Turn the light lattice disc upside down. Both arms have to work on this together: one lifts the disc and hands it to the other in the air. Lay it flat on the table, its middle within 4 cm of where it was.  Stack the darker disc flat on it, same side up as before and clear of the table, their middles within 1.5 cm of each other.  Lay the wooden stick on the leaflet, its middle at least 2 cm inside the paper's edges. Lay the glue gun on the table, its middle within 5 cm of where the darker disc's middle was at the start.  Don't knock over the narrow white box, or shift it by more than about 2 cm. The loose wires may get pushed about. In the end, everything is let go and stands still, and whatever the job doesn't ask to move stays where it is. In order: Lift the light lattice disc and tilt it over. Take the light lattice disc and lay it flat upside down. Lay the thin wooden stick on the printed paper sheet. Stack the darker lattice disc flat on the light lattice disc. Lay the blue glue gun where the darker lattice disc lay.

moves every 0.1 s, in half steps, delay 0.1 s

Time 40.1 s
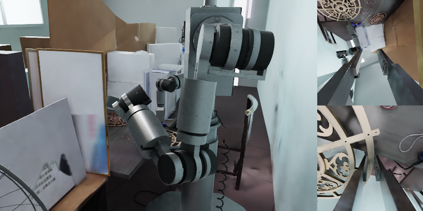C520 R501670591501600500507500600011e555594624 L467591497497526596405470505026e508591377 E500556

B515513521
B515513521
B515513521
B515513521
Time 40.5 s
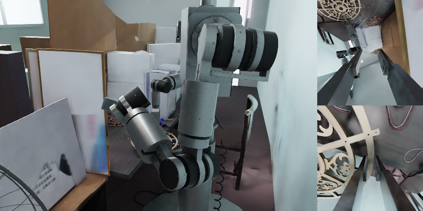C520 R493670586501600500503500600011e547594621 L463591490493526596405470501026e509591372 E500556

B515513521
B515513521
B514513521
B514513521
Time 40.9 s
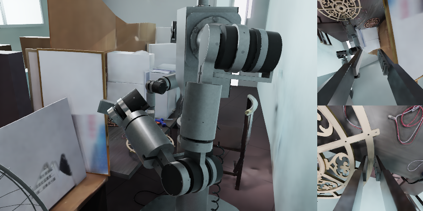C520 R486670581501600500499500600011e538594617 L460591483489526596405470497026e511591368 E500556

B514512521
B515512521
B515512521
B515513521
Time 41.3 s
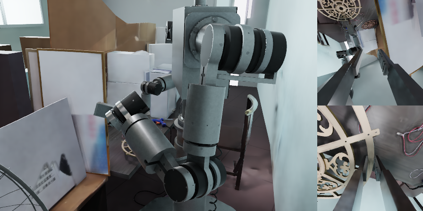C520 R479670574501600500495500600011e529594613 L457591476485526595405470493026e513591363 E500556

B515513521
B515513521
B515513521
B515513521
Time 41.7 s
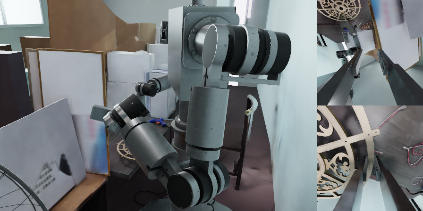C520 R472670568501600500491500600011e521594609 L454591469481526595405470489026e514591358 E500556

B515513521
B515513521
B515512521
B511509515
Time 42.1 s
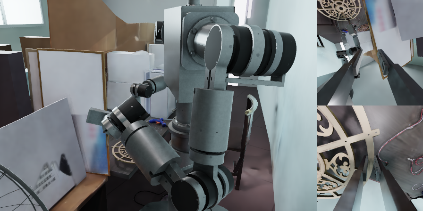C520 R466670563501600500487500599011e514594605 L452591463478526594406470486026e516591354 E500556

B507505510
B504503505
hold
hold
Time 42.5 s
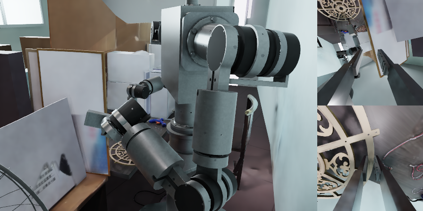C520 R463670559501600500485500599011e509594603 L451591459476526593406470484026e517591352 E500556

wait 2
R496510497
R490520496
R490524498500500498490
R489524496
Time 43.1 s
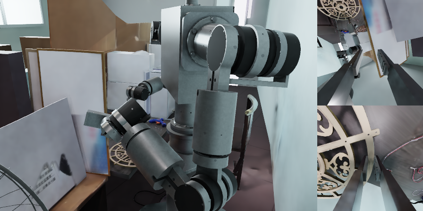C520 R462673560502600501485499599011e508594602 L451591459476526593406470484026e517591352 E500556

R489524496500500498490
R490524498
R492516497
R493510495
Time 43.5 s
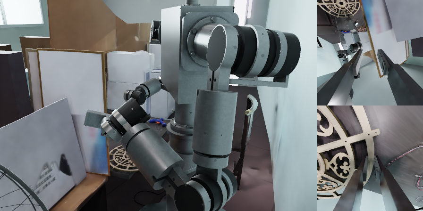C520 R460678560503600502485499599011e505595600 L451591459476526593406470484026e517591352 E500556

R495508493
R495508493
R496504497500500498516
R498500500500500498516
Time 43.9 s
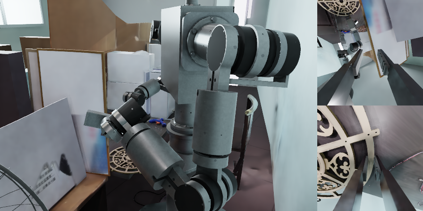C520 R459680558503600501485499599015e504595599 L451591459476526593406470484026e517591352 E500556

R498500500500500500506
hold
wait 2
R500488500
R500476500
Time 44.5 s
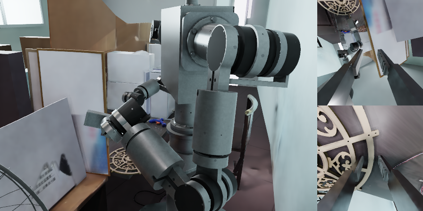C520 R459679558504600501485499599026e504595599 L451591459476526593406470484026e517591352 E500556

R500472500
R500472500
R500474500
R500474500
